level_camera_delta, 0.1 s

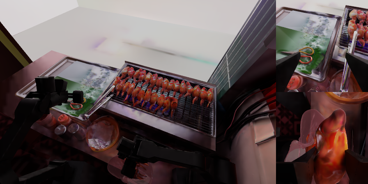R -36 740 146, -29 95 11, 35 0 93, 36. L -360 530 418, 5 64 76, 100 1 -7, 86. Camera 914, 0 78 63, 100 0 0

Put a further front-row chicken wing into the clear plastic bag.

R505552498500500500494 L500500500500500500501
